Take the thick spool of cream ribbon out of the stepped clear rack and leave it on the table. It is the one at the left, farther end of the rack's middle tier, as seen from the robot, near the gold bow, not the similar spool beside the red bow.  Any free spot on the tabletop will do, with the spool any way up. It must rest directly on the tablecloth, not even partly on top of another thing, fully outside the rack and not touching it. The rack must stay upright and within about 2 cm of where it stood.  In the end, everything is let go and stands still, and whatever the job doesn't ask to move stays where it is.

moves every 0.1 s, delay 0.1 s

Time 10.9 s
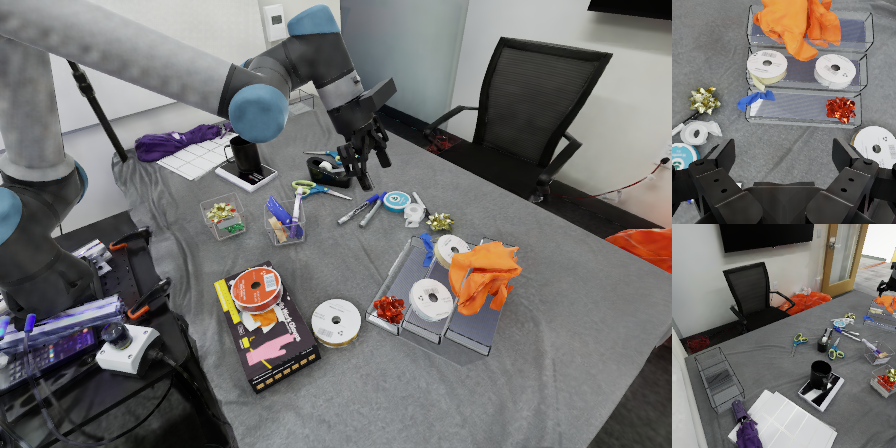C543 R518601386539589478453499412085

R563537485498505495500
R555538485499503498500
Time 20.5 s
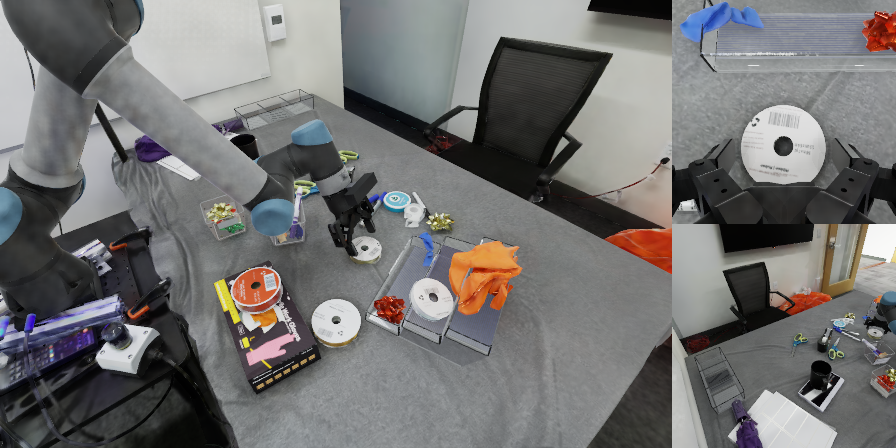C543 R508649392537590477448500415085

R494463504
R497469502
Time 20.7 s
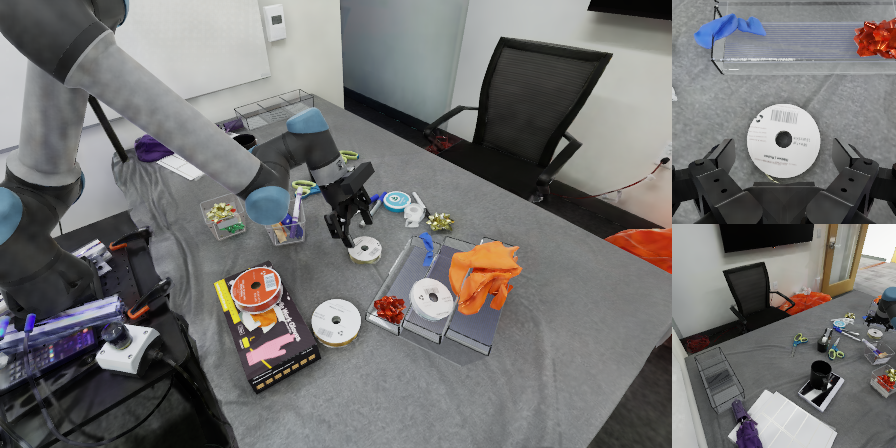C543 R506643392537590477448500415085

R498475501
R499486500
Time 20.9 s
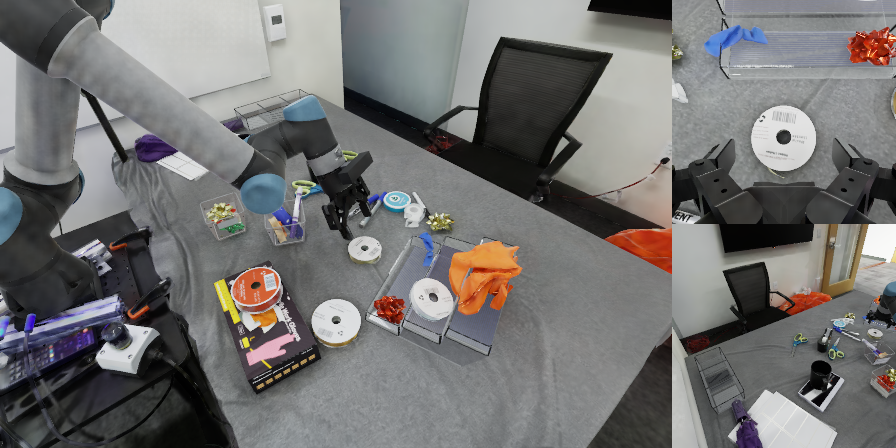C543 R506638393537590477448500415085

R500491500
R501497500
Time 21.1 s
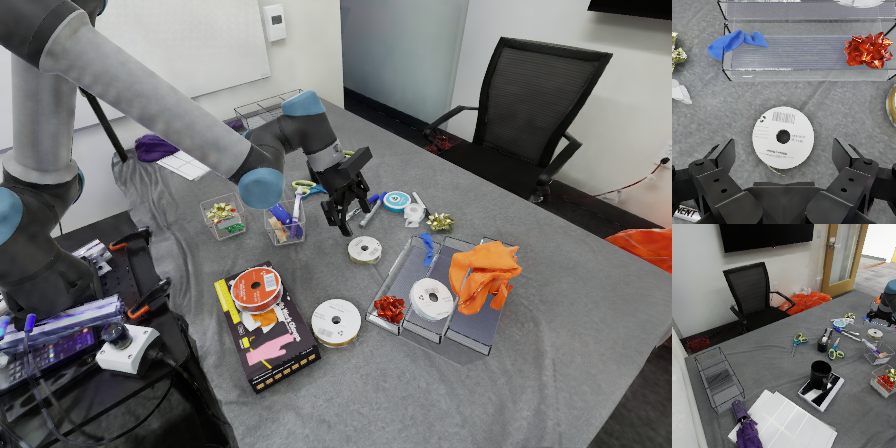C543 R505636393537590477448500415085

R501497500
R501498500
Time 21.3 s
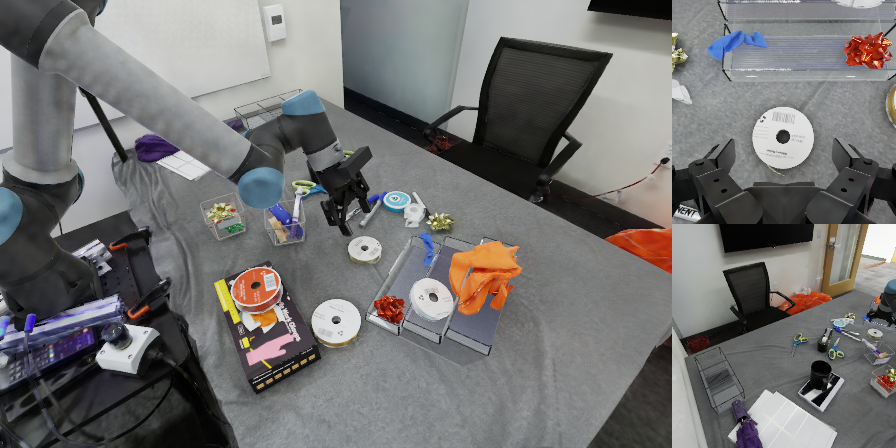C543 R505635393537590477448500415085

R501498500
hold
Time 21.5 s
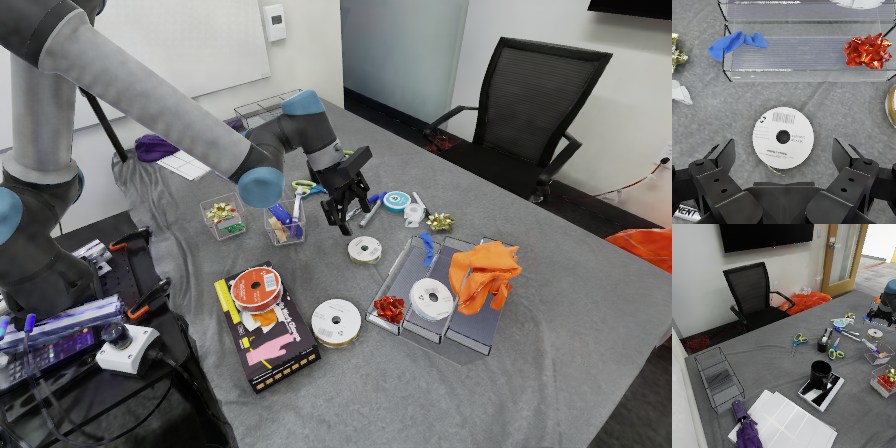C543 R505635393537590477448500415085

hold
hold
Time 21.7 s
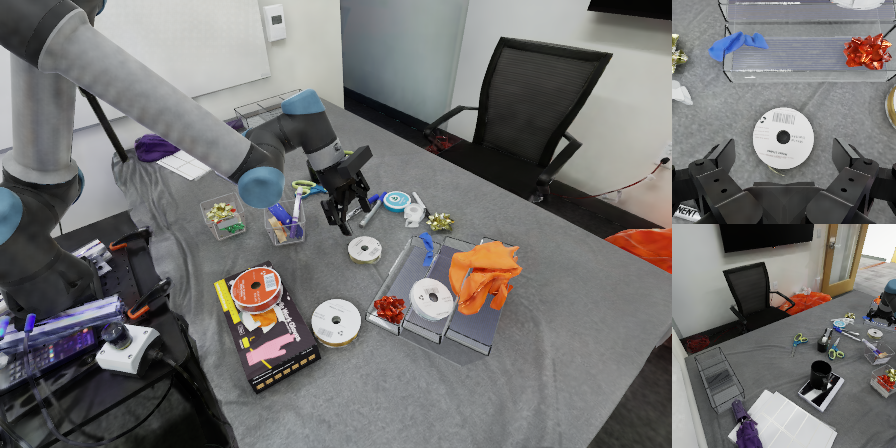C543 R506635393537590477448500415085

hold
hold
